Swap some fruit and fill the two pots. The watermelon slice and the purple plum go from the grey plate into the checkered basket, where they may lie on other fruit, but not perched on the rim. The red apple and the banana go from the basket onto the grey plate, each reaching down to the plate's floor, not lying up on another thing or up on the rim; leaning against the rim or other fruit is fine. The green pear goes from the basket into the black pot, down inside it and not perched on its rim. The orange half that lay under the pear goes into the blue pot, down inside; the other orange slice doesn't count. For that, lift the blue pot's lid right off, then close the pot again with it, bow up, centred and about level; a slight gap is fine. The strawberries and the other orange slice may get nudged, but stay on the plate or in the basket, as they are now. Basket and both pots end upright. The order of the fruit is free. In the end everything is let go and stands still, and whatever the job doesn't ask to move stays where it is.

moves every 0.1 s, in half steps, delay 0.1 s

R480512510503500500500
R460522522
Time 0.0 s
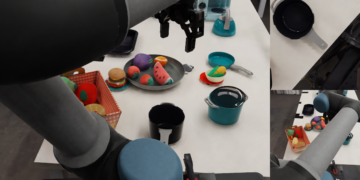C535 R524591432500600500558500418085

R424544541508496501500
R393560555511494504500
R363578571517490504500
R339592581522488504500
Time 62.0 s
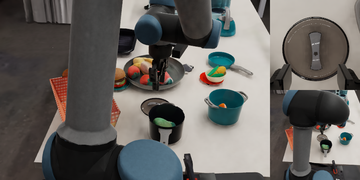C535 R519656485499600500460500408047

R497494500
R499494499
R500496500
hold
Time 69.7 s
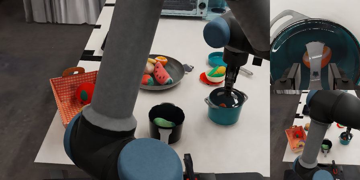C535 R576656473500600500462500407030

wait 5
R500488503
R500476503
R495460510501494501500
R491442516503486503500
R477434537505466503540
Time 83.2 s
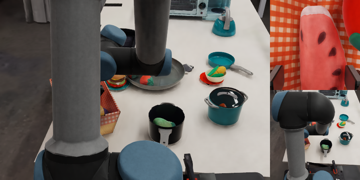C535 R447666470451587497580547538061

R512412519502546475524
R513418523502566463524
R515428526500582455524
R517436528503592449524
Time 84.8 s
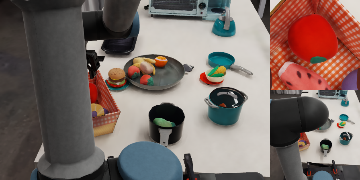C535 R454644482504598519592503461085

hold
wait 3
R501526501504500504500
R504548504507502505500
R505582509514502509500
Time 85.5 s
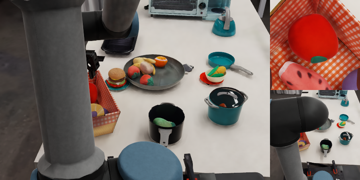C535 R454646482504598519592504461085

R506608513519502510500
R506618519516502509500
R506622522514502506500
R506610522507502505500
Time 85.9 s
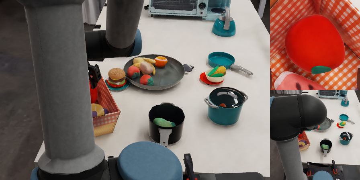C535 R454658484500597526591510461085

R503598521
R503580519
R503566516
R502544511
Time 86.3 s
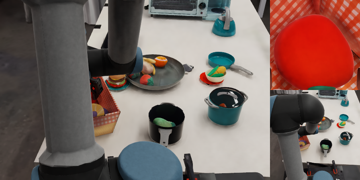C535 R455670486500596527591512460085

R502526509
R502514506
R501506504
R501502504
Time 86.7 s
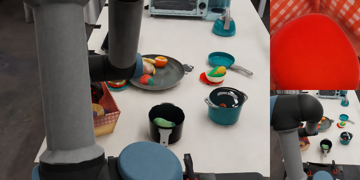C535 R455673487500596527591512460085

hold
hold
R501500501501500499460
R500500500500500500460
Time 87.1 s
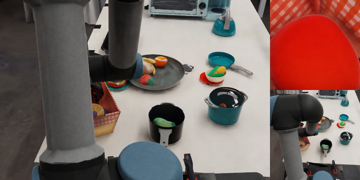C535 R455673487499596527591512460085

R500500500500500500460
hold
R501500499500500500460
R501500499500500500460
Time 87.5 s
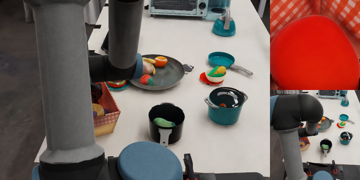C535 R455673487499596527591512460071

R501500499500500500460
R501490499500500500460
R503478497
R506460498
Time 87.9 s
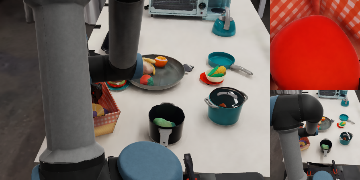C535 R455673487500596527591512460071

R507444496
R510424496
R511408498
R516388497
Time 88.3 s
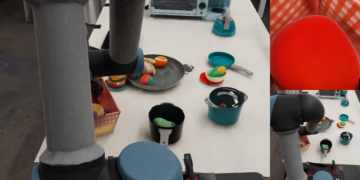C535 R456666487500596527591512460071

R517372498
R534360508501494501490
R549352516501490501490
R585378542501484501490
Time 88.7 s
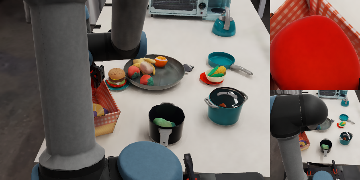C535 R459651487499596527591512461071

R618406564501480501490
R645450585501476501490
R662484602501472501490
R673510611500468503490
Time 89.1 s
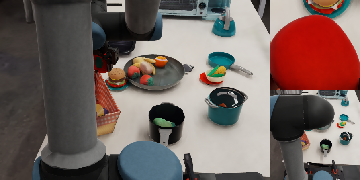C535 R473642495496596527594512469071

R677528615500466503490
R679538617500466503490
R680544618500466503490
R680546618500468503490
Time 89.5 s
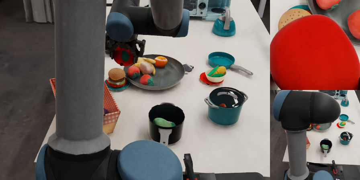C535 R494645509492596526598513483070

R681546617500470503490
R669544609500474503490
R658542603500478503490
R632536586500484503490
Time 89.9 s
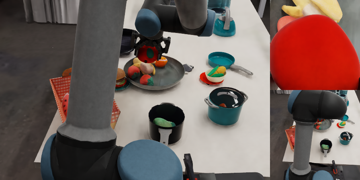C535 R515651523487596524599514495070

R612530572501488501490
R576520550500494500490
R549514531
R526508517
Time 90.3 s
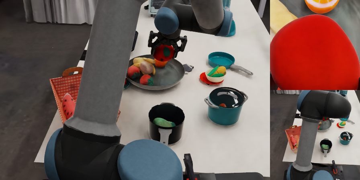C535 R528654531486596524599515499070

R512504508
R505502503
hold
hold
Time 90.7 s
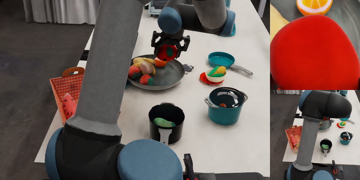C535 R529654532486596524599515499070

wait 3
R497520497501504501490
R498540494501510501490
R496562493503514503490
R496580493503518503490
R496582493501514501490
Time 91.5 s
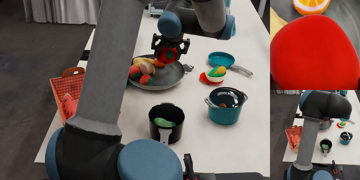C535 R529659531486596525599515495070

R496580496501510501490
R497568497500506500490
R497558497
R497542497500502500515
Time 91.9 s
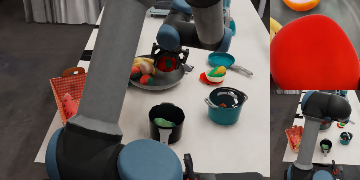C535 R529668531487596526598515491070

R496528498500502500515
R496516498500500500515
R496510498500500500515
R496506498500500500514
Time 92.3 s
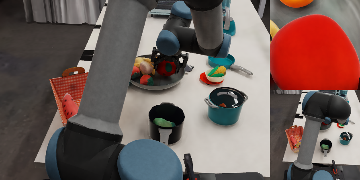C535 R529671531487596526598515491085

R496504498
R496502498
hold
hold
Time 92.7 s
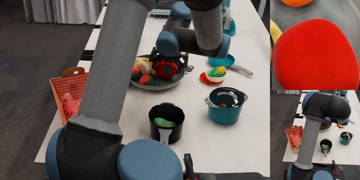C535 R529672531487596526598515491085

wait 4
R501488501
R501478501
R501458501
R501440501
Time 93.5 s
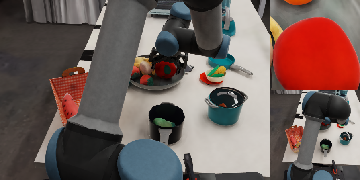C535 R529671531487596526598516491085

R501418501
R501402499
R500382494
R501368492
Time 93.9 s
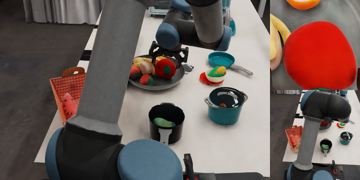C535 R529662530487596525598516491085

R499370487
R498376483
R501408486
R502436490
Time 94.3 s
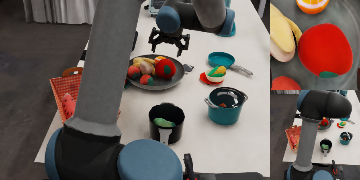C535 R528648528487596525598516491085

R503460495
R504476499
R503486500
R503494503
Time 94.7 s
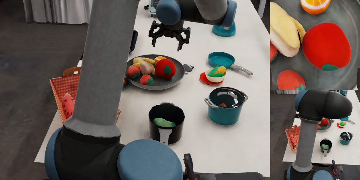C535 R528643527487596526598515491085

hold
R500504503
R500506503
R499506501
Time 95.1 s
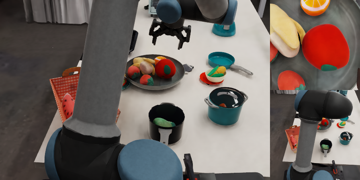C535 R528643528488596526598515491085

R500506500
R499506499
R499506499
R499506499
R499504499
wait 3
